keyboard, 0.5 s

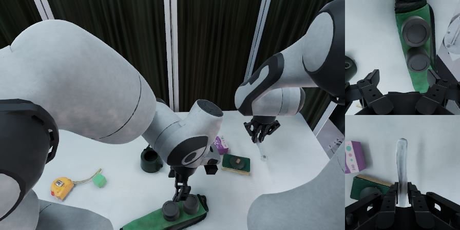R 310 671 584, 1 100 -3, 100 -1 5, 15. L -17 661 377, -29 95 -7, 16 -3 -99, 80. Camera 781, -2 68 73, 100 3 0

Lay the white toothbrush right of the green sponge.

R> d51 f19 s29 e1 x15 L> a1 r8 w43 e9 l3
